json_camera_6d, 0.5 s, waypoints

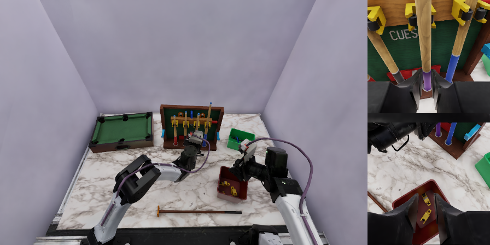R 214 192 726, -60 -15 79, 74 -48 47, 31. L 64 84 913, 22 -72 66, 98 18 -12, 14. Camera 840, 1 -68 -73
{"right": {"position": [0.214, 0.192, 0.726], "rotation": [-0.310, -0.863, -0.398, 0.739, -0.483, 0.470], "gripper": 0.031}, "left": {"position": [0.064, 0.084, 0.913], "rotation": [0.036, -0.665, -0.746, 0.976, 0.185, -0.118], "gripper": 0.014}}

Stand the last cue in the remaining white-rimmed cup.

{"right": {"position": [0.214, 0.192, 0.726], "rotation": [-0.310, -0.864, -0.398, 0.739, -0.482, 0.470], "gripper": 0.032}, "left": {"position": [0.064, 0.080, 0.923], "rotation": [0.049, -0.762, -0.646, 0.974, 0.179, -0.136], "gripper": 0.000}}
